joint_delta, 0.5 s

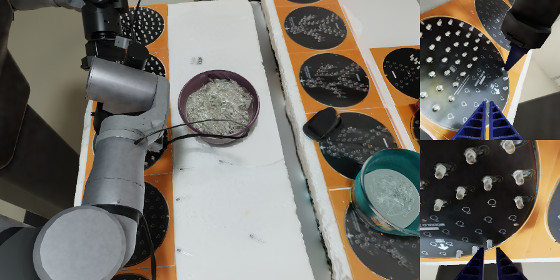R joints -69 -33 76 -107 -87 86 -3, 151 -41 19, -37 0 -93, 0 -100 0, 14. L joints 20 23 6 -123 87 86 128, 169 90 60, 9 -89 -44, -67 -38 64, 6. Camera 381 -323 643, 3 45 -89, 100 -7 0

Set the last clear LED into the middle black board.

R468393494322581517631499 L500500500500500500500499
